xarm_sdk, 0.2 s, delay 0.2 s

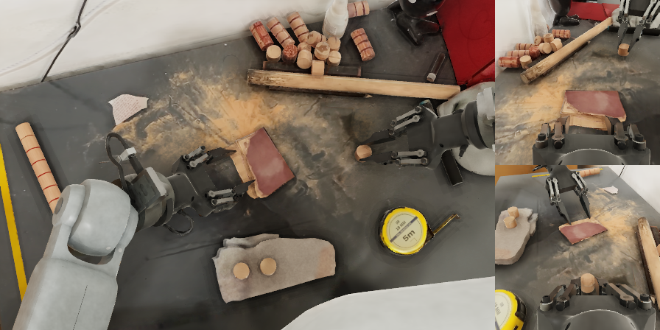R 360 -181 30, 4 77 -64, 100 -6 -1, 23. L 361 13 12, 33 -69 -64, -90 -43 0, 55. Camera 111 31 1076, 23 -3 -97, -12 -99 0
right.set_servo_cartesian([360.0, -181.0, 29.9, -179.0, -50.1, 85.6])
right.set_gripper_position(219)
left.set_servo_cartesian([361.4, 12.7, 12.5, -179.8, -50.3, -64.7])
left.set_gripper_position(527)

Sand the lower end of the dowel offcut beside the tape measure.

right.set_servo_cartesian([380.8, -75.0, 37.5, -180.1, -50.9, 95.1])
right.set_gripper_position(95)
left.set_servo_cartesian([361.7, 12.8, 12.4, -179.7, -50.3, -64.7])
left.set_gripper_position(535)
